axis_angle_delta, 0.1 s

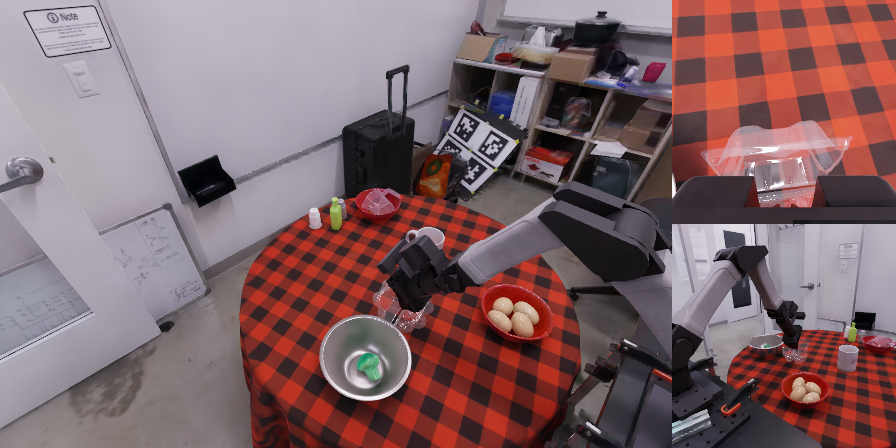R 514 27 59, 62 -1 -78, 10 -99 9, 8. Camera 227 494 761, 58 -51 -63, -69 -72 -5

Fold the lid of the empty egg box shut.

position: 4.3 -0.2 2.3; rotation: 0.20 -0.98 0.02 24.2; gripper: 0.1
